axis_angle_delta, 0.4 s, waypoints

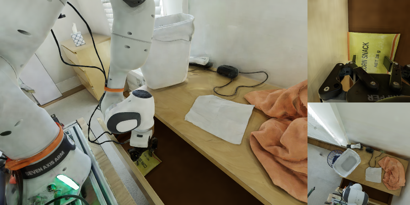R 239 5 -196, -21 1 -98, 98 0 -21, 71. Camera 120 -385 423, 40 68 -61, 79 -60 -15

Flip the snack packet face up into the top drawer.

position: 1.2 0.5 0.5; rotation: 0.06 -0.76 0.65 4.1; gripper: 8.5
